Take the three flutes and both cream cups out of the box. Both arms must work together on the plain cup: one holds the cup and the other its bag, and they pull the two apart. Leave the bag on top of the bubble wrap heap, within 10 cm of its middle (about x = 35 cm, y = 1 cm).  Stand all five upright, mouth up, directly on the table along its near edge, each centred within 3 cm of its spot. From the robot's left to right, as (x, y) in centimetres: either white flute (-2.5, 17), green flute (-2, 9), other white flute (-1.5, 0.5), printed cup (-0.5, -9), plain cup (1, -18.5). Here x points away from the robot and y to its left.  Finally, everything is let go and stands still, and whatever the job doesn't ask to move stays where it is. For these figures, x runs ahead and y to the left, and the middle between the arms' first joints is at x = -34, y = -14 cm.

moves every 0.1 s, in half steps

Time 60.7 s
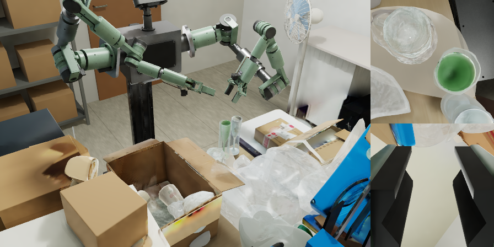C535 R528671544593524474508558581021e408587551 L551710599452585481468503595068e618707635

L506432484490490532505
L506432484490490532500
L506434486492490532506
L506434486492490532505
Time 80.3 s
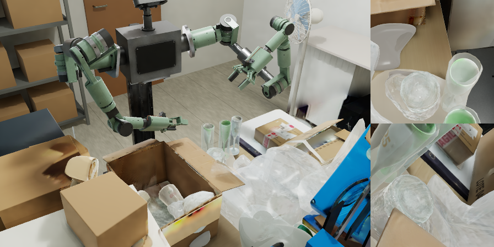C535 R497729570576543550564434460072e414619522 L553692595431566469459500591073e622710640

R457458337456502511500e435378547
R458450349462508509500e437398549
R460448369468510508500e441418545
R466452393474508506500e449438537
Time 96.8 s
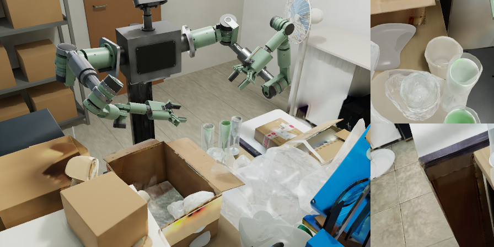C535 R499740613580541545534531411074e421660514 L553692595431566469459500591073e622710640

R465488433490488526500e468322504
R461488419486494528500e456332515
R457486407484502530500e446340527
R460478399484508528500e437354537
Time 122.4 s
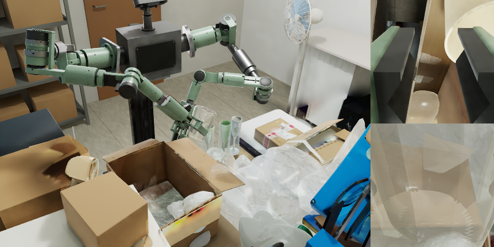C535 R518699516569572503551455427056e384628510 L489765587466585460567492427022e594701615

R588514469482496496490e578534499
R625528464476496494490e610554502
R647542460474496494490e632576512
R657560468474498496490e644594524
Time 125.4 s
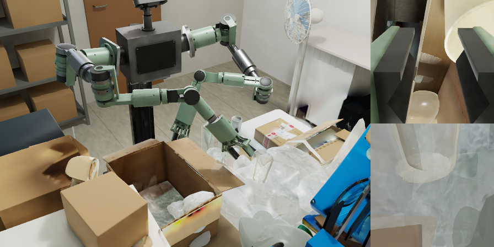C535 R561726515566572477551435443075e430661520 L489765587466585460567492427022e594701615

R494490498
hold
hold
hold
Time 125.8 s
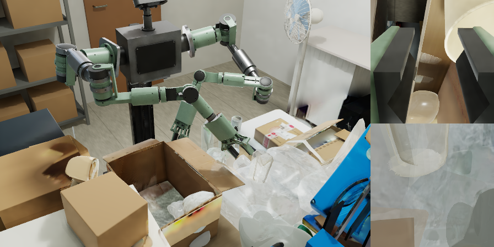C535 R560725514566572476551435444075e429660519 L489765587466585460567492427022e594701615

hold
hold
hold
hold
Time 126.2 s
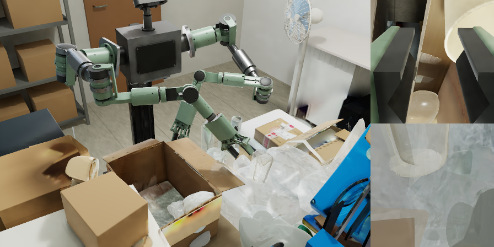C535 R560725514566572476551435444075e429660519 L489765587466585460567492427022e594701615

hold
hold
hold
hold
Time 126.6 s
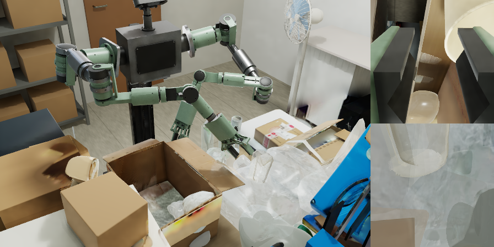C535 R560725514566572476551435443075e429660519 L489765587466585460567492427022e594701615

done
